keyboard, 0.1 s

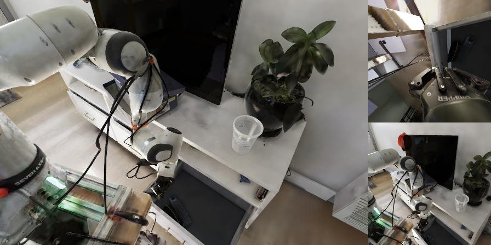R -114 894 369, -22 87 -43, 67 46 59, 13. Camera 1203, 0 72 69, 100 0 0

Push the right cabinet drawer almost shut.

> a7 f4 s11 q2 x13
